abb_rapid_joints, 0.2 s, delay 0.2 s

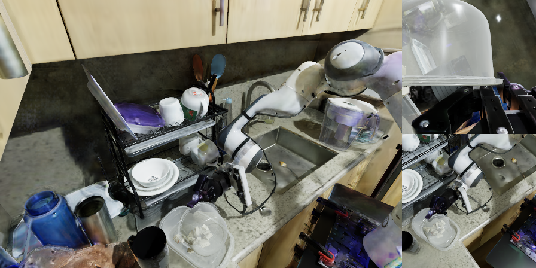R joints -34 54 42 -119 73 112 -46, 486 335 179, -7 99 14, 40 -10 91, 11. Camera 212 598 659, 57 -64 -52, -75 -66 -1
MoveAbsJ [-33.8,54.3,42.5,-118.7,72.9,111.7,-45.8], vmax, fine, tool0;
g_MoveTo 11.3;

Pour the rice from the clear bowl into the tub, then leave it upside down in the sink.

MoveAbsJ [-31.9,56.7,40.7,-115.0,71.7,110.7,-35.1], vmax, fine, tool0;
g_MoveTo 0.2;
